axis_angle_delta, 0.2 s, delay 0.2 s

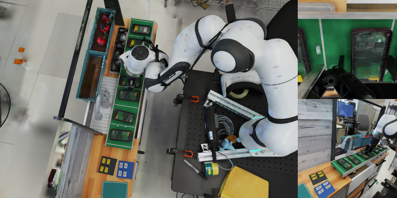R 628 -184 76, 17 5 -98, -6 100 4, 71. Camera 455 201 1291, 5 -24 -97, -98 -19 0

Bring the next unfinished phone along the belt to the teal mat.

position: 0.0 -1.1 0.1; rotation: -0.97 -0.10 0.21 2.4; gripper: 7.0
